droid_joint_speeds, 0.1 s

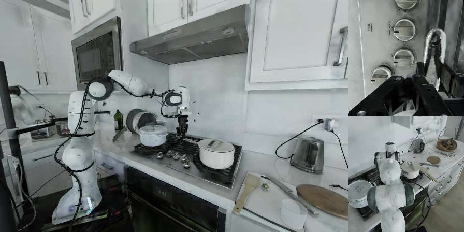R joints -11 7 -1 -103 -1 110 53, 583 -125 160, -1 0 -100, 91 42 -1, 24. Camera 61 -819 459, 54 83 -16, 84 -55 -1

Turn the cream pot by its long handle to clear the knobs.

[-0.02, -0.03, 0.01, 0.11, -0.01, -0.14, -0.02, 0.54]
